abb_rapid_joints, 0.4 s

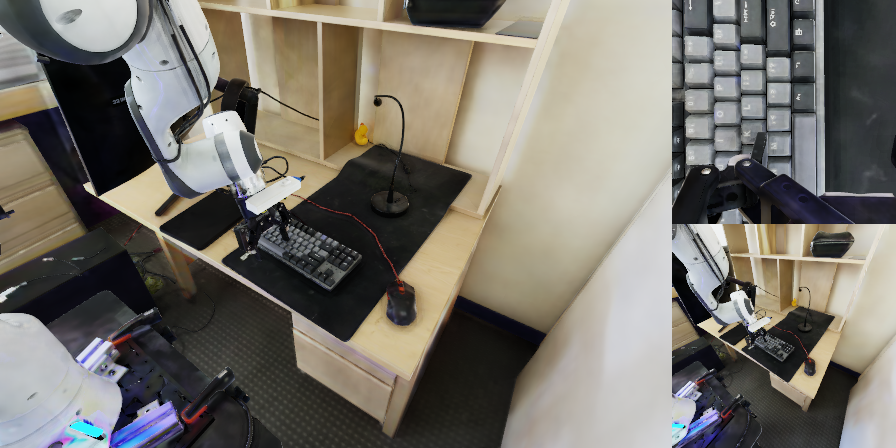R joints -28 27 33 -133 -56 138 -36, 481 7 41, -2 -34 -94, -100 7 -1, 88. Camera 67 -469 631, 64 44 -63, 57 -82 1
MoveAbsJ [-27.7,26.6,33.1,-132.7,-56.0,137.9,-35.8], vmax, fine, tool0;
g_MoveTo 88.4;

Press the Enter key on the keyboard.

MoveAbsJ [-34.4,22.7,30.4,-135.5,-57.4,141.5,-44.1], vmax, fine, tool0;
g_MoveTo 87.9;
